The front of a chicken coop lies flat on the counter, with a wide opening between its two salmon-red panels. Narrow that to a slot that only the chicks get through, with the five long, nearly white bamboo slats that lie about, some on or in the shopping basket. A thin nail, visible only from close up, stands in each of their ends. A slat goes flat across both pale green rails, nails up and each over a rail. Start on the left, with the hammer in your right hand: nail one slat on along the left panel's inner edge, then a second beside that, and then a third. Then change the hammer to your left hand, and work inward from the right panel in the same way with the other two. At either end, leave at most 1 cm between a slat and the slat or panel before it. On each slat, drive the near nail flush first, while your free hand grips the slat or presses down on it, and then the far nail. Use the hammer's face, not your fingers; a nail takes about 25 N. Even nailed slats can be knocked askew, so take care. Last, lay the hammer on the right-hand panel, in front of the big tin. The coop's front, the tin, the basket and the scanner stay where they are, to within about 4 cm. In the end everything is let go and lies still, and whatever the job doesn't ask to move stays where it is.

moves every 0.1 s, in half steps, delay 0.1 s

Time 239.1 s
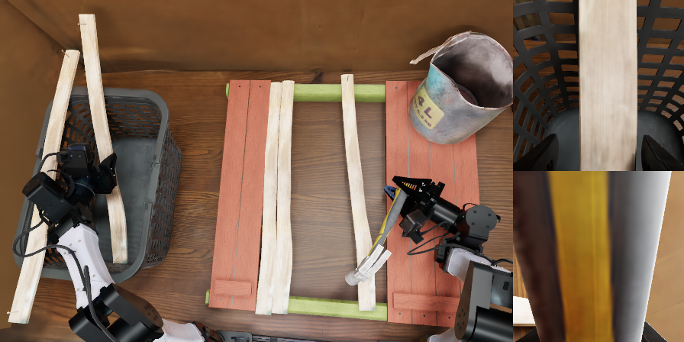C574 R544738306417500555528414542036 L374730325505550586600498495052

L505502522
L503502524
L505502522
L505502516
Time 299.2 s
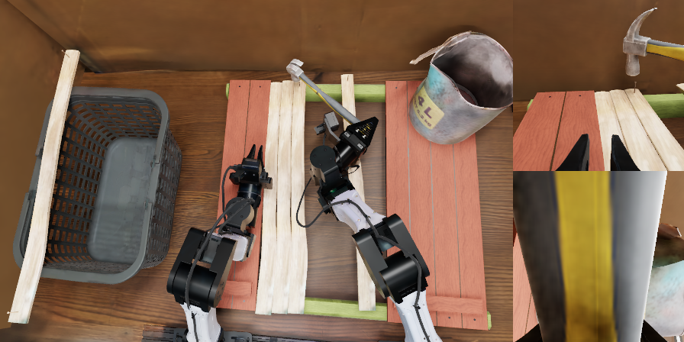C574 R542746346571502571507400497036 L468747334514500599599501486013

R498488502
R500492500
R500494500
R500496500
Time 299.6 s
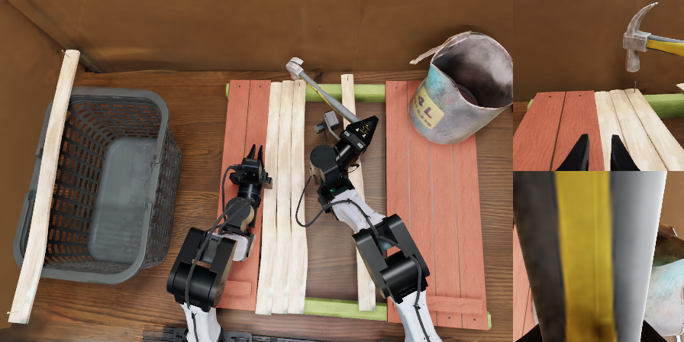C574 R541745346571502571507400496036 L468747334514500599599501486013

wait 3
R502496496509500510490
R504494492519500519490
R504494492545500545490
R506494492566500566490
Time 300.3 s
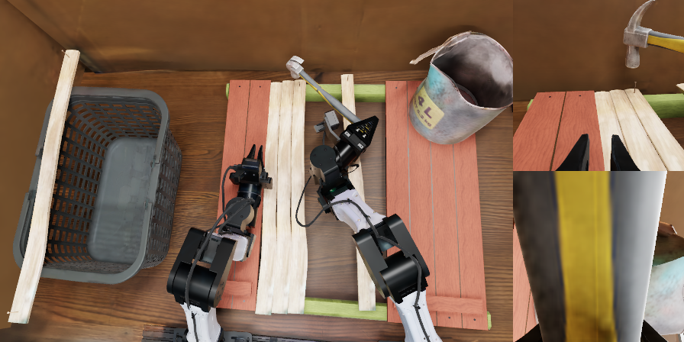C574 R541744347571502571513401489036 L468747334514500599599501486013

R504496492523500523490
R504498492470498470490
R504504492419498421490
R504506494392498394490
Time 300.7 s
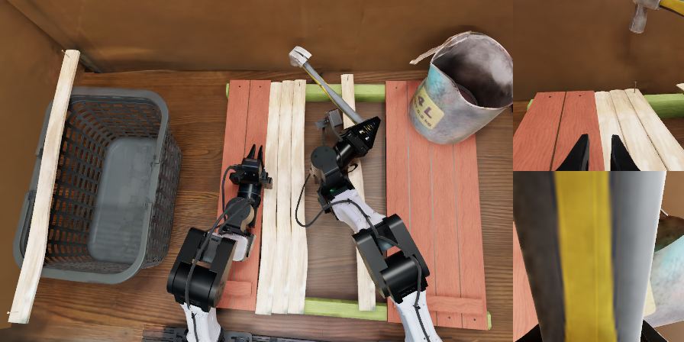C574 R542743346571501570515402486036 L468747334514500599599501486013

R504506494447498451490
R504504494513498515490
R506508494558500563490
R506506494590500593490
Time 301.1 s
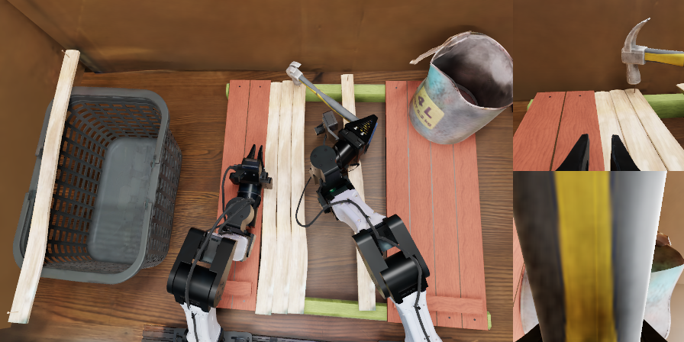C574 R541743346571501571505400497036 L468747334514500599599501486013

R506506494541500542490
R506506494481500481490
R506512492424500426490
R506514494392498396490
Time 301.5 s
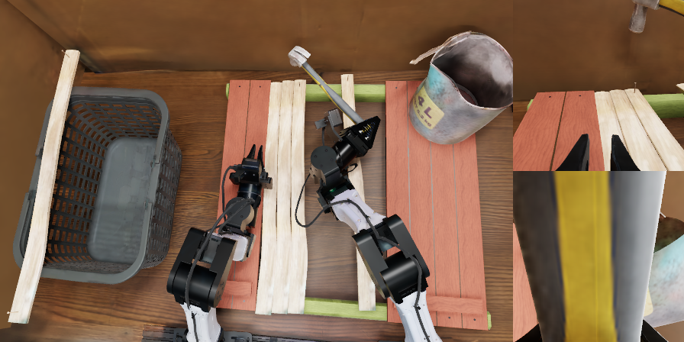C574 R541743346571500570515402485036 L468747334514500599599501486013

R504514494447498451490
R504510494513498515490
R506510494560498563490
R506512494590498593490
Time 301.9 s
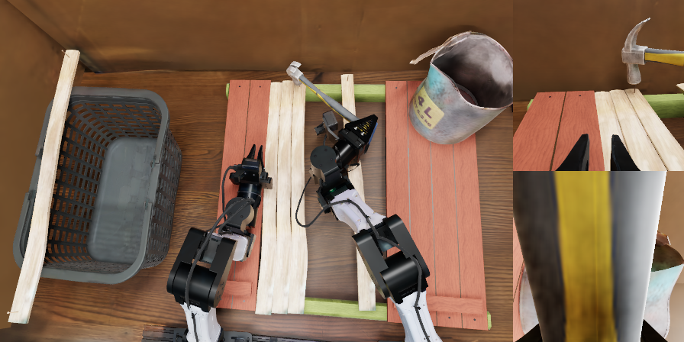C574 R541743346571501571505400496036 L468747334514500599599501486013

R506512494539498542490
R506514494479498481490
R506518494422498426490
R506520494392500396490
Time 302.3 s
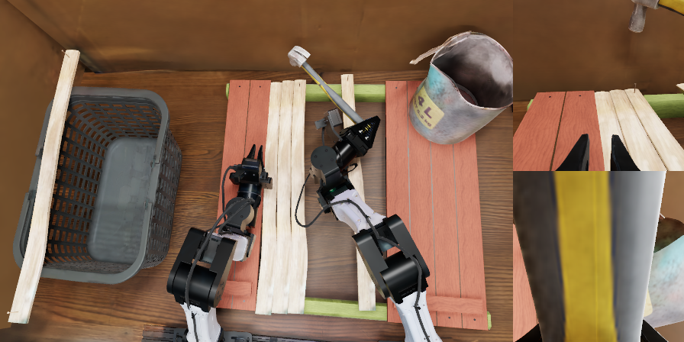C574 R541743346571500571515402485036 L468747334514500599599501486013

R506518494447498451490
R506512494513498515490
R506516492560500565490
R506516492590500593490
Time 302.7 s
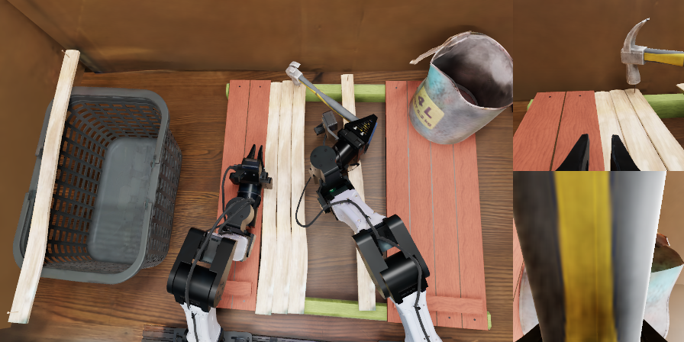C574 R541743346570501571505400496036 L468747334514500599599501486013

R506516492539500542490
R508516492479500481490
R508522492421500424490
R506522494392498394490
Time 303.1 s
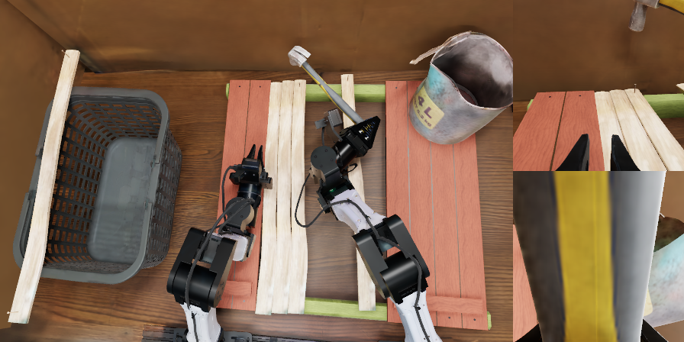C574 R541742346571500570516402485036 L468747334514500599599501486013

R506522494445498451490
R506522494509498514490
R506520494562498566490
R506518494590498595490
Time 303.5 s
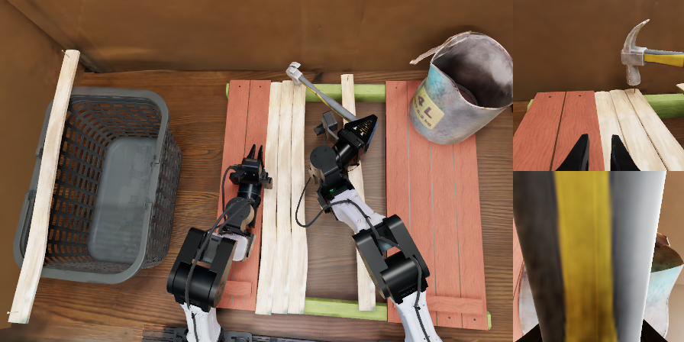C574 R541743346571501571505400496036 L468747334514500599599501486013

R506518494539498542490
R506520494479498481490
R508526494422500426490
R508528494392500394490
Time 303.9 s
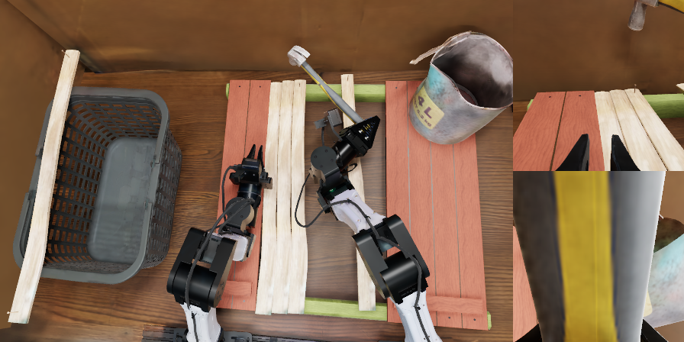C574 R541742346571500571516403484036 L468747334514500599599501486013

R508526494445500449490
R506524494509498514490
R508524494562498566490
R508524494590498595490
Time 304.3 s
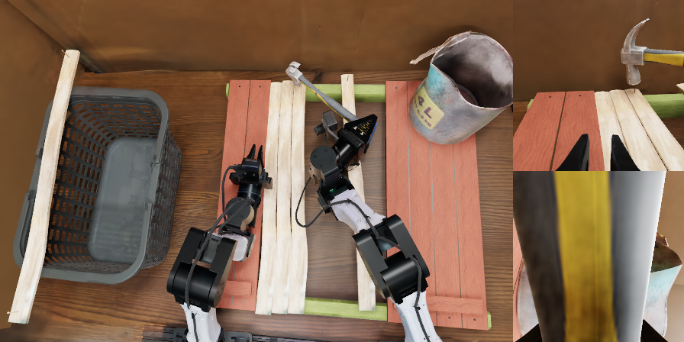C574 R541743346571501571505400496036 L468747334514500599599501486013

R508524494539500542490
R506528492477500481490
R508532492419500425490
R506534494390498394490
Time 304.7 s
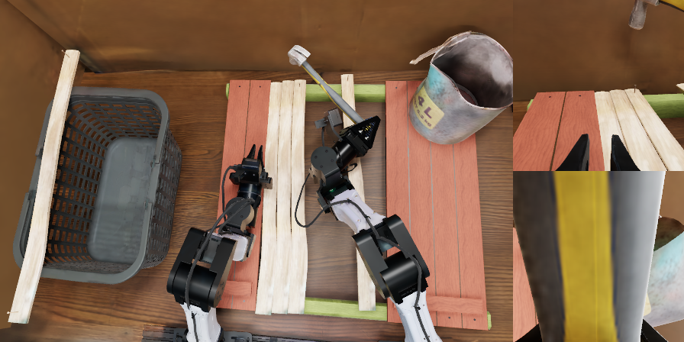C574 R541742346571500570516403484036 L468747334514500599599501486013

R506532494445498449490
R506530494507498514490
R506530494562498566490
R506528494590498595490
